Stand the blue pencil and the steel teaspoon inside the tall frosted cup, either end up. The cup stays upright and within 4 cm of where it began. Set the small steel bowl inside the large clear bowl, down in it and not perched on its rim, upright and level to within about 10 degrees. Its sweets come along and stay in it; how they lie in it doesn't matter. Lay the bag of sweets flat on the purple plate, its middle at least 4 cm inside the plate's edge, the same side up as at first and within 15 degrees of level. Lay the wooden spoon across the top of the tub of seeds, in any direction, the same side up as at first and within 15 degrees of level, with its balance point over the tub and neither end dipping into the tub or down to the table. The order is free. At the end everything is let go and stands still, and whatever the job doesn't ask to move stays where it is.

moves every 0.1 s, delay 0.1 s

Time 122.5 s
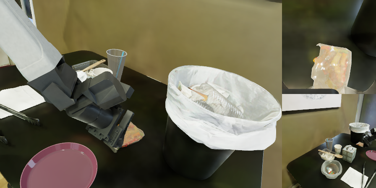C532 R491604338548572550580488441058

R442498461500499499490
R443501464500501499490
R446503467500502499490
R454505473500503499490
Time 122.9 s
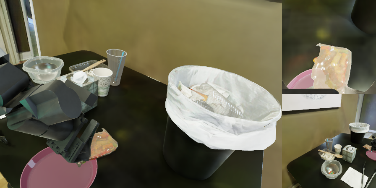C532 R471603324550572548577488437058

R460508477500504499490
R470511485500503500490
R477515490500502501490
R486518496
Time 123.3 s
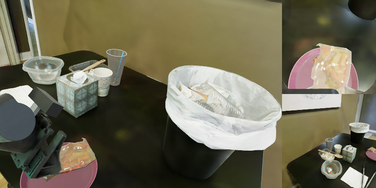C532 R459606317554572544572488432058

R493519498
R495520501
R493523502501500504490
R492523503502500504490
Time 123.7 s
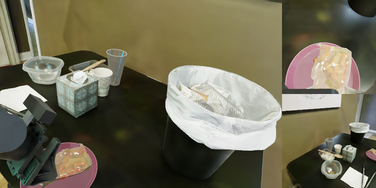C532 R459610316556570543572484432058

R493522502502500504490
R492520503502500505490
R493517503502500505490
R494514502501500504490
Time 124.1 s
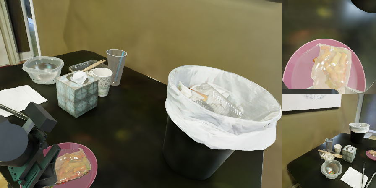C532 R459615316556570544572485432058

R494512502501500504490
R494510503501500504490
R494508502501500504490
R495507502501500503490
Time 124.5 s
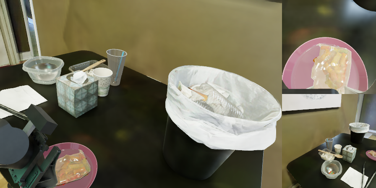C532 R459616316556571544572485432058

R495507502501500503490
R495507502501500503490
R495506502501500503490
R498503501
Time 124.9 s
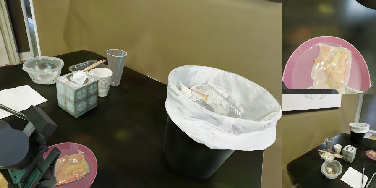C532 R458617316554571544572487432058

hold
hold
hold
R500500500500500500518
